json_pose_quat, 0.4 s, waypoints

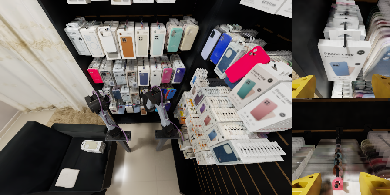R 452 -33 381, 100 -1 -3, -1 -100 1, 39. L 394 400 370, 92 8 -38, 10 -99 4, 61. Camera -256 -7 1181, 61 -3 -80, -4 -100 2
{"right": {"position": [0.452, -0.033, 0.381], "rotation": [0.008, 0.717, 0.001, 0.697], "gripper": 0.039}, "left": {"position": [0.394, 0.400, 0.370], "rotation": [0.011, -0.828, -0.056, -0.557], "gripper": 0.061}}

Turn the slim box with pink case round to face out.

{"right": {"position": [0.454, -0.031, 0.383], "rotation": [0.001, 0.715, 0.002, 0.699]}, "left": {"position": [0.389, 0.396, 0.386], "rotation": [0.019, -0.814, -0.029, -0.580]}}
